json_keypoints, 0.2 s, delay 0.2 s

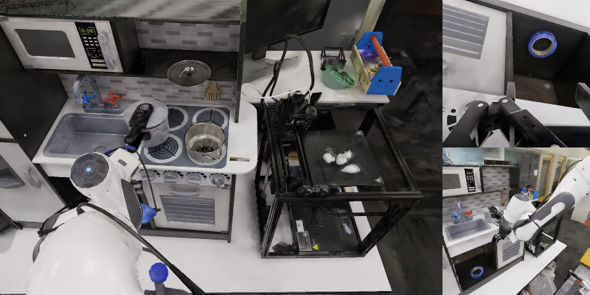R 554 253 471, 38 15 -91, -26 96 5, 68. Camera 94 -45 1249, 64 1 -77, 3 -100 1
{"arm": {"points": [508.0, 235.8, 580.5, 565.5, 210.9, 469.1, 542.7, 296.0, 473.2]}}

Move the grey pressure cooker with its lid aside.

{"arm": {"points": [518.1, 209.5, 692.5, 579.1, 171.3, 586.8, 574.6, 259.3, 589.2]}}
